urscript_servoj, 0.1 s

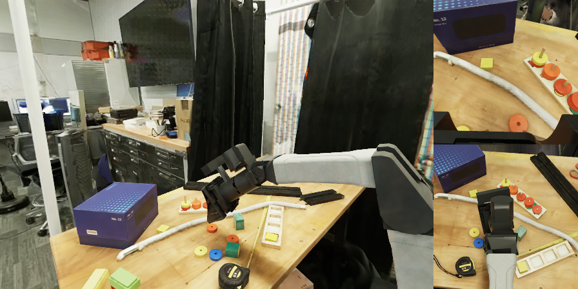R joints 4 104 90 -25 -11 -9, 495 64 71, 75 25 -61, 32 -95 1, 46. Camera 66 440 447, 71 -66 -25, -69 -73 -4
servoj([0.0769, 1.8152, 1.5734, -0.4330, -0.1916, -0.1593])
rq_move(96)

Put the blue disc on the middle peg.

servoj([0.0859, 1.7500, 1.5042, -0.5182, -0.3320, -0.2970])
